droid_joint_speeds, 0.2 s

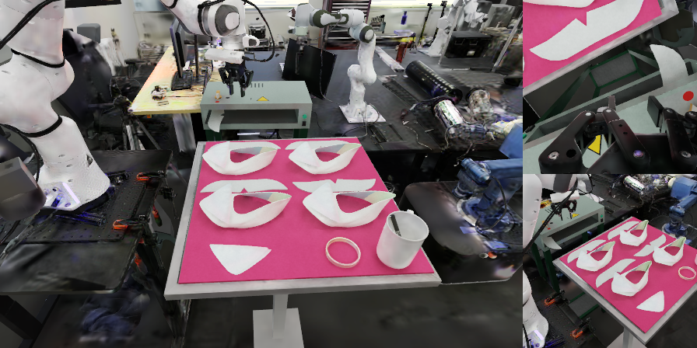R joints -5 30 49 -111 -29 127 -5, 472 391 178, 1 -2 -100, -89 45 -1, 46. Camera 531 -680 632, 2 78 -63, 100 -4 0

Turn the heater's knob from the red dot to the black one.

[0.00, -0.07, 0.18, -0.10, 0.02, -0.03, -0.26, 0.54]
